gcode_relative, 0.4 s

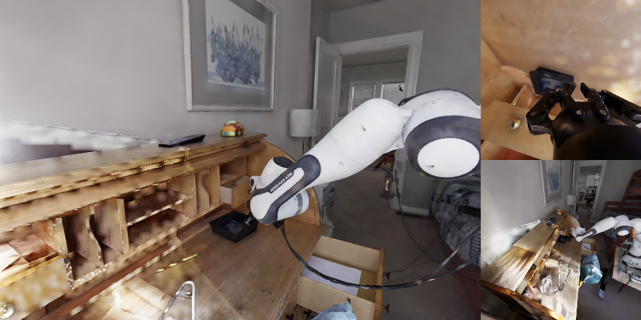R 795 119 98, 54 -6 -84, -30 92 -26, 45. Camera 167 679 543, 75 -63 -21, -64 -76 -1

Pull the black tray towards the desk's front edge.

G91 G1 X16.2 Y15.7 Z1.5 A0.9 B-1.7 C-3.5 S45.3
